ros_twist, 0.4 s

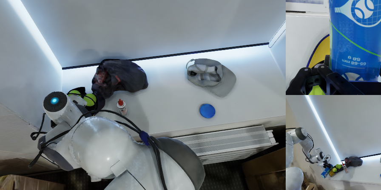R 471 457 101, 8 16 -98, -19 97 14, 76. Camera 178 139 985, 45 0 -89, -1 -100 -1

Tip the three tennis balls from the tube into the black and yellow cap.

twist: {linear: {x: -0.003, y: -0.018, z: 0.041}, angular: {x: 0.04, y: -0.12, z: 0.11}}
gripper: {position: 0.036}
